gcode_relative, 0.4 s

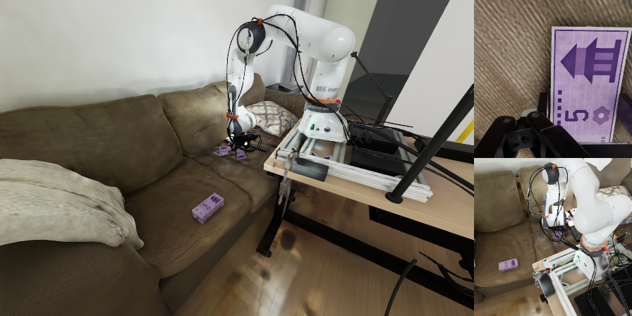R 429 -41 157, -5 -6 -100, 70 71 -8, 68. Camera -76 812 779, 44 -70 -56, -85 -53 0

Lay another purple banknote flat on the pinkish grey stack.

G91 G1 X0.3 Y0.5 Z9.0 A0.2 B-0.1 C0.1 S22.1
